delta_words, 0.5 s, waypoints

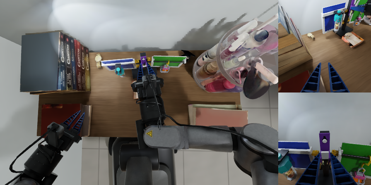R -4 534 148, -17 27 95, 99 1 17, 22. L -274 552 -53, 37 50 78, 91 0 -42, 16. Camera 700, -5 100 7, 100 5 0

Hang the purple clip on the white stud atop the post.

R down 8 near 1 close 22 L right 0 open 1
